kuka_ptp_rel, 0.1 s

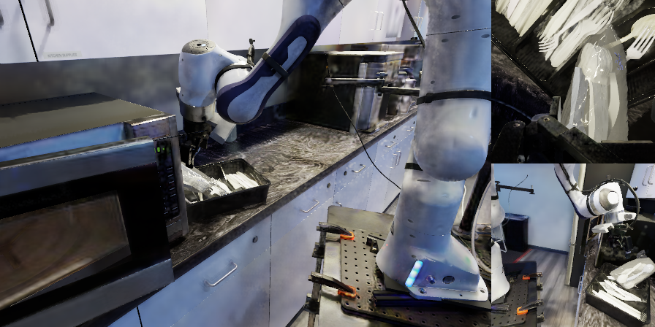R joints -14 6 10 -128 -37 146 25, 593 -84 171, 25 -33 -91, 7 94 -32, 87. Camera 232 618 497, 26 -87 -41, -96 -28 -1

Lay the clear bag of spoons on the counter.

PTP_REL {A1 0.28, A2 0.00, A3 -0.26, A4 -0.04, A5 -0.12, A6 0.11, A7 0.18}
GRIP(87.3)
